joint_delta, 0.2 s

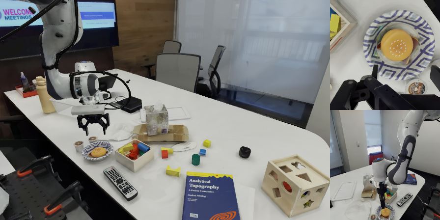R joints 1 37 17 -128 -34 158 2, 468 196 118, -3 -4 -100, -71 71 -1, 78. Camera 35 -599 642, 69 58 -43, 64 -77 -1

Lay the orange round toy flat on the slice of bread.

R456426550452546456459501
